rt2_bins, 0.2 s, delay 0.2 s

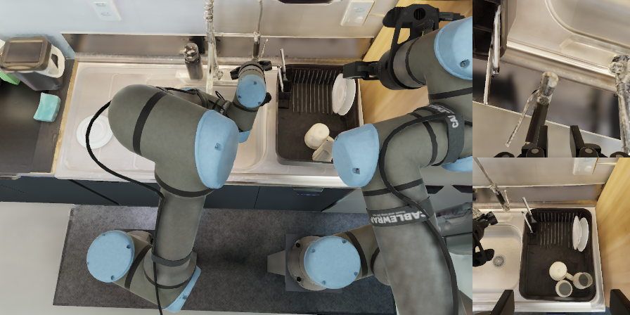R 380 -315 598, 46 1 -89, 0 -100 -1, 88. L 630 -66 254, 71 0 -70, -19 96 -20, 24. Camera -13 -42 1204, 31 2 -95, 3 -100 -1

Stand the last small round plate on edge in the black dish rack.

0 128 128 128 128 128 128 0 112 175 147 122 128 148 184
